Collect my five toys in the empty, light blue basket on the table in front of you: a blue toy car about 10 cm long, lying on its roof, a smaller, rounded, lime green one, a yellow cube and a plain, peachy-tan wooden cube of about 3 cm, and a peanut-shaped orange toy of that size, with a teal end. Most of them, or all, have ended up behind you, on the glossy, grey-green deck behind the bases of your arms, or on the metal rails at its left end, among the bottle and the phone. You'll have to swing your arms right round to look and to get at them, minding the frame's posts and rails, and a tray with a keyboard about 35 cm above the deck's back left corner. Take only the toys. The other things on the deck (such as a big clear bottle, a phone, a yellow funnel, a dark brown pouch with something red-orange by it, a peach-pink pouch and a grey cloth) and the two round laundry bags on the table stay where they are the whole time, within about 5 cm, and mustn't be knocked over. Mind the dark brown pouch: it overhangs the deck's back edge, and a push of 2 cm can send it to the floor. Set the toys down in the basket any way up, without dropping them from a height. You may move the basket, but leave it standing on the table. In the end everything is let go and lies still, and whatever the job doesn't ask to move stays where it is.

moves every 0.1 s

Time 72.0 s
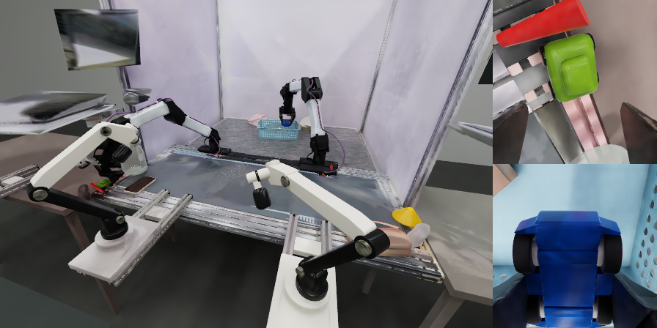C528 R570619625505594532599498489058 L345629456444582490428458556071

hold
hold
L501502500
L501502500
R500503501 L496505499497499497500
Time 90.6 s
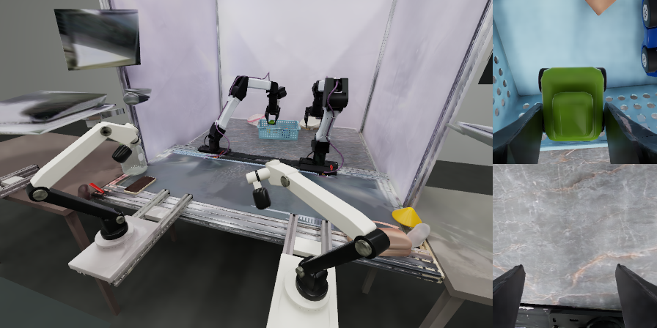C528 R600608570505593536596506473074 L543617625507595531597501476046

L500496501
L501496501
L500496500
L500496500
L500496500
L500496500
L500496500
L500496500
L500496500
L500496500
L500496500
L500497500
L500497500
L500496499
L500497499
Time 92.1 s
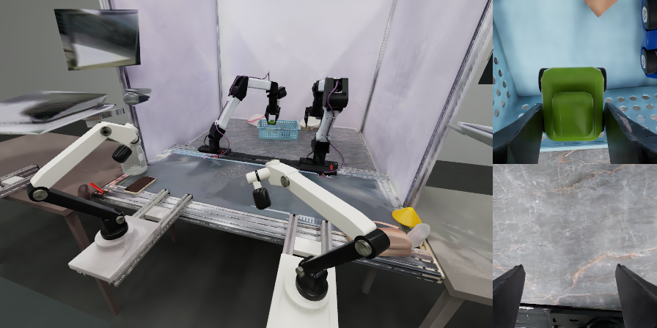C528 R600608570505593536596506473074 L543617625507595531597501476046

L500497499
hold
hold
hold
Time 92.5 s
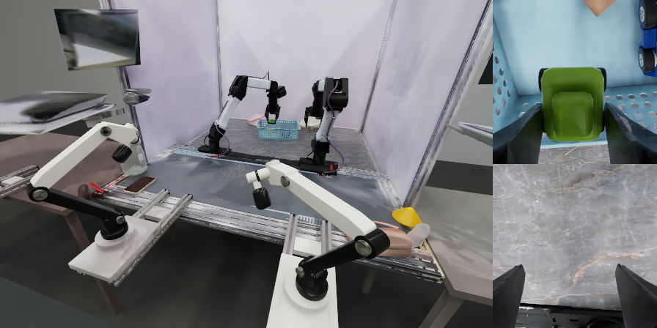C528 R600608570505593536596506473074 L543616625508595532597500476046

L500502500
L502508502
L504513503500500499490
L506524505501500498490
L507535506
L507529506
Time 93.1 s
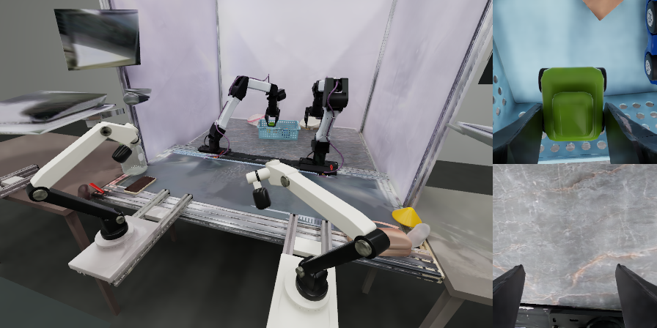C528 R600608570505593536596506473074 L543622625507595531597500476046

L507525506501501497490
L507525506
L503529504500501500490
L502522503
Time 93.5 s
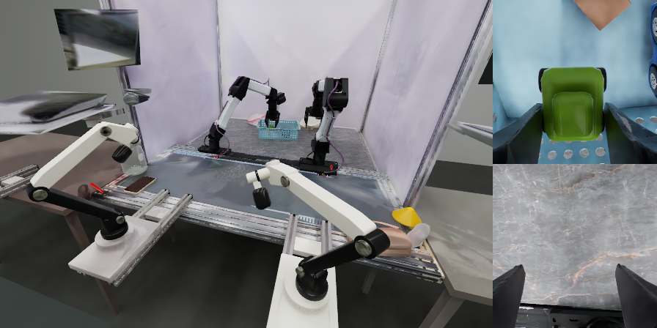C528 R600608570505593536596506473074 L544627626509594532597499476046

L503519504
L501521503
L500523501498501502490
L500522501
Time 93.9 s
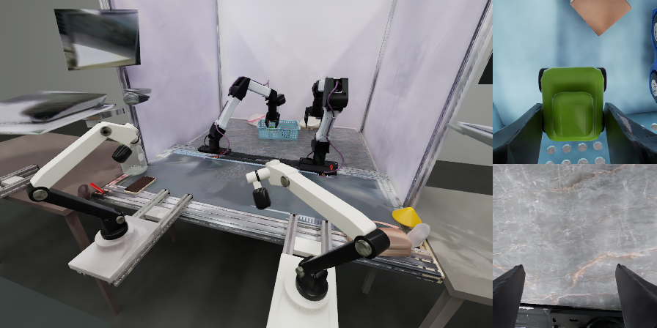C528 R600608570505593536596506473074 L544629626509594533597498476046

L500520502
L499523501498501502490
L498526499497501503490
L497525499497501503490
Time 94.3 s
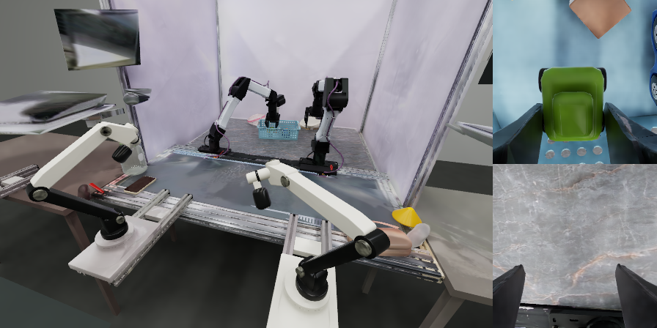C528 R600608570505593536596506473074 L544630626510594533597498476046

L498522500497501503490
L498521500497501503490
L498520500497501503490
L498520500497501503490
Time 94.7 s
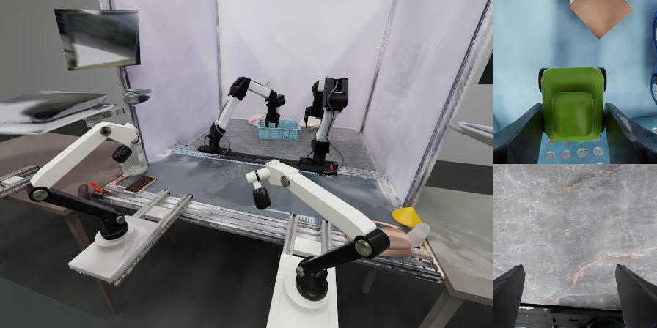C528 R600608570505593536596506473074 L544631626510594533597498476046

L498520500497501503490
L498519500498501503490
L498513500
L499505501
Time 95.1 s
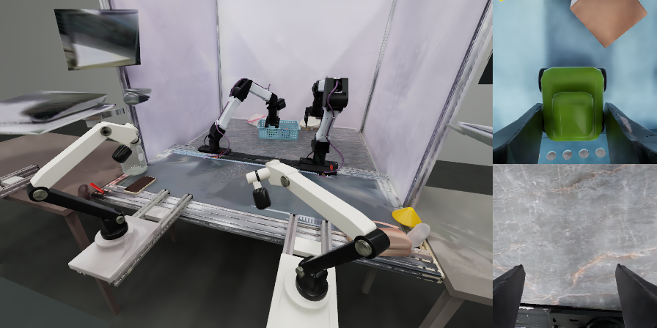C528 R600608570505593536596506473074 L544636625507595531597501476046

L500498502
L500497502
L500497501
L500497501
L500497500
L500498500
L500498500
L500498500
L500498500
L500498500
L501498500
L500498500
L500498500
L500498500
L500498500
hold
L500498500
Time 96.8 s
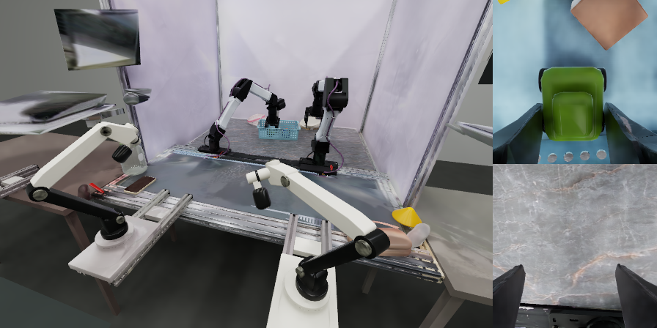C528 R600608570505593536596506473074 L544636626507595531597500475046

L500498500500500500517
L500498500500500500517
L500498500500500500516
L500498500
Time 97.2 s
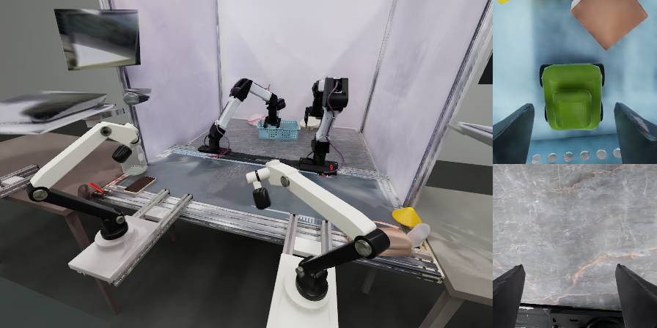C528 R600608570505593536596506473074 L544636626507595531597500475062

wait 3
L499494499
L498490498499500501500
L497479497
L496469496
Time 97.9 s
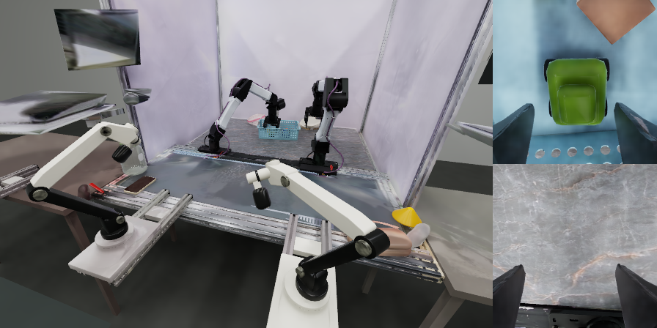C528 R600608570505593536596506473074 L542635625506595530597502475062

L505459503504500497500
L511454508508500494500
L510452506512500494500
L505453501515500497500
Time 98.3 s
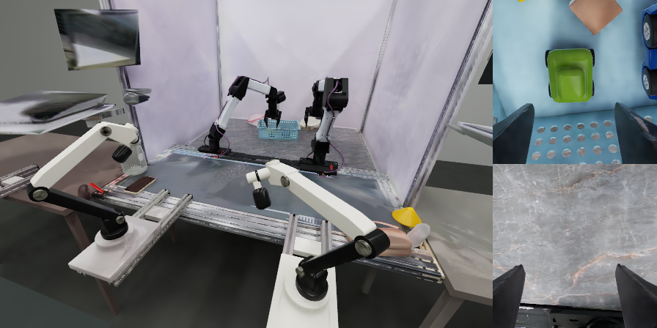C528 R600608570505593536596506473074 L544623627511593535597498476062

L503453497517500498500
L504453494518500498500
L503455493518500498500
L501458494518499499500
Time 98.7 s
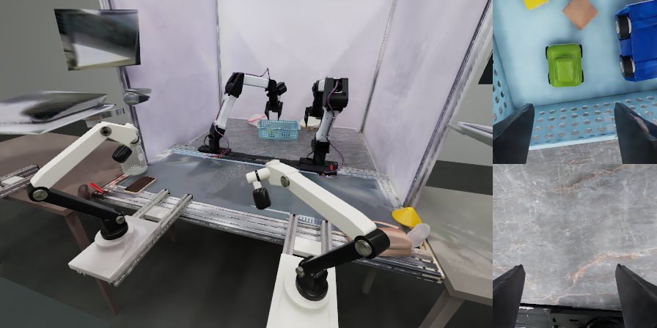C528 R600608570505593536596506473074 L546608625516586549596497473062

L498474497513498500500
L497488500509498501500
L497501501505498502500
L498507501503498503500
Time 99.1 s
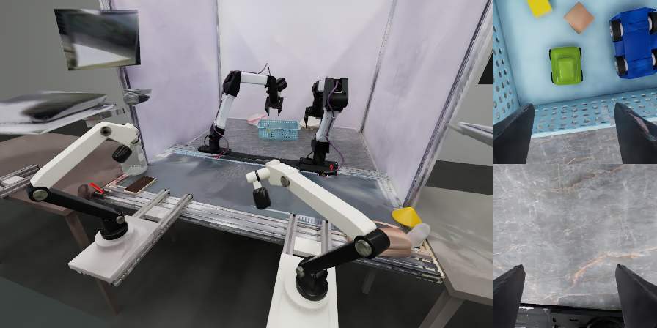C528 R600608570505593536596506473074 L546602624517582555596499473062

L501505501502498502500
L502503502503498501500
L502504502
L502504501
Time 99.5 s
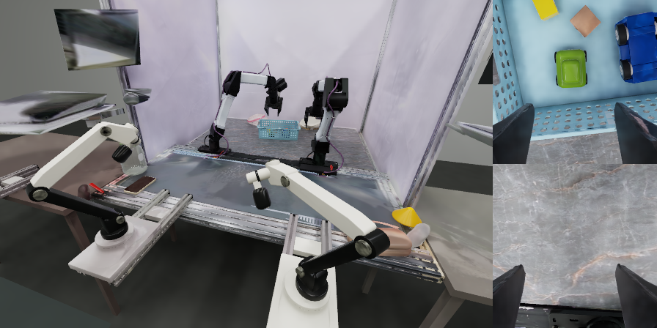C528 R600608570505593536596506473074 L545601625515580558597500475062

L503505500
L503505499
L502505500
L501505500
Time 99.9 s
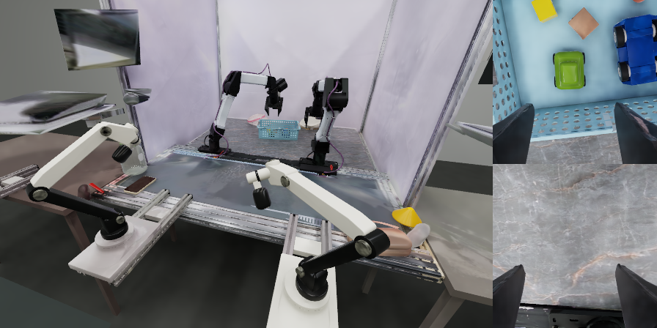C528 R600608570505593536596506473074 L545601625515580559597500475062

L501505500
L500504500
L500504500
L500503500
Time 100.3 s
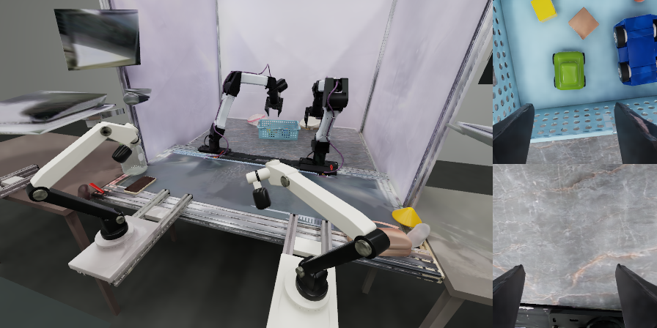C528 R600608570505593536596506473074 L546602625515580558597500475062

hold
hold
hold
hold
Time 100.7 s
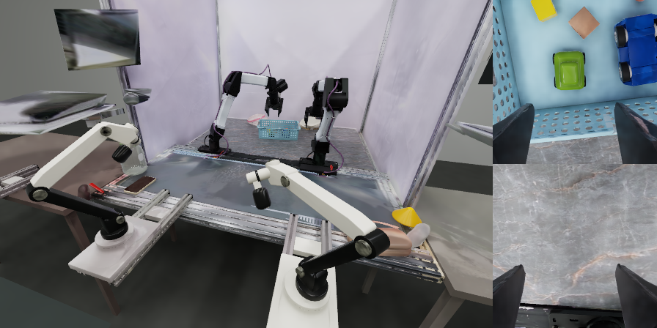C528 R600608570505593536596506473074 L546603625514580558597501475062

hold
hold
hold
hold
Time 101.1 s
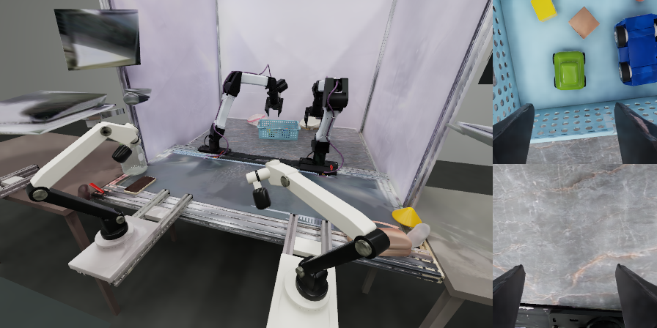C528 R600608570505593536596506473074 L546603625514580558597501475062

hold
hold
hold
hold
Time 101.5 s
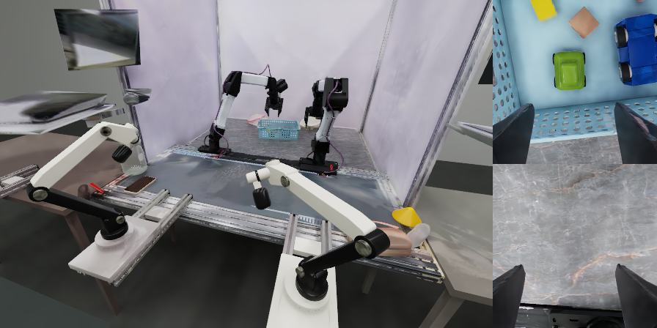C528 R600608570505593536596506473074 L546603625514580558597501475062

done
